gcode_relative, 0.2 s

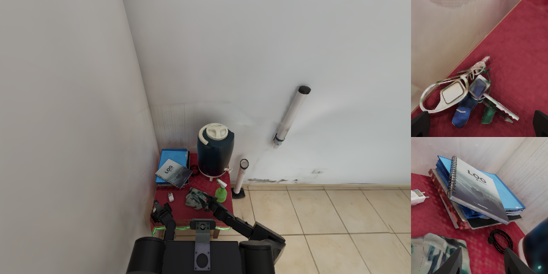R 384 4 162, 68 72 -14, 65 -50 57, 35. L 342 296 25, 54 46 -70, 65 -76 0, 84. Camera -96 12 1228, 69 -2 -72, 0 -100 3

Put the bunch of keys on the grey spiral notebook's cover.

T1 G91 G1 X0.0 Y0.0 Z0.0 A0.0 B0.0 C0.0 S36.0
T2 G91 G1 X4.6 Y2.6 Z-6.5 A-0.2 B0.0 C0.0 S84.8
